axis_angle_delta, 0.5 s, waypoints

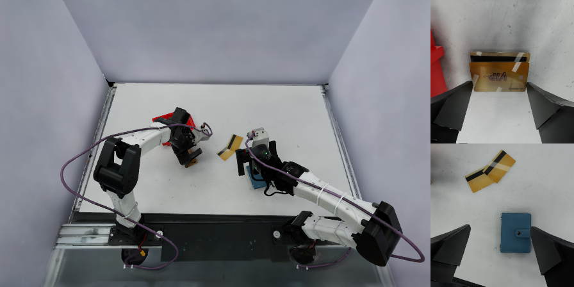R 247 -133 132, 75 20 -63, 26 -97 1, 95. L 327 141 35, 15 -32 -94, -90 -43 1, 84. Camera -164 9 946, 51 0 -86, 0 -100 0

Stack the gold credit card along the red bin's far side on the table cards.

right position: -0.6 -1.0 -1.1; rotation: -0.30 0.95 -0.05 6.3
left position: 0.1 -0.3 -0.4; rotation: -0.45 -0.15 -0.88 1.2; gripper: 7.8
